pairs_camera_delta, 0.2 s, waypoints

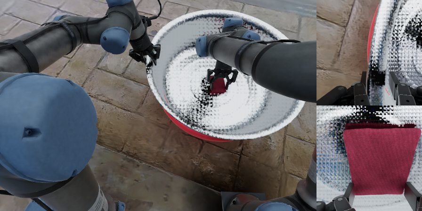R 309 -89 904, 1 82 58, 100 2 -4, 71. L -33 -190 790, 28 43 86, 96 -9 -27, 34. Camera 958, -2 -43 -90

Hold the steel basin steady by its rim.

R: position x=-23 y=-2 z=+2 rotation rx=-1.0 ry=-0.3 rz=+0.2 grip=-37 | L: rotation rx=+0.0 ry=+0.0 rz=-0.1 grip=-34
